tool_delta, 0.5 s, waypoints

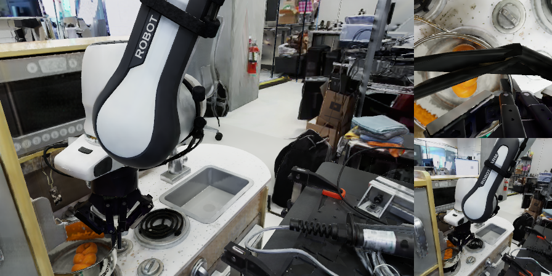R -165 376 393, -11 99 -4, 94 11 33, 6. Camera 471, 0 40 92, 100 0 0

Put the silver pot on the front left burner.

R504497522497499494494
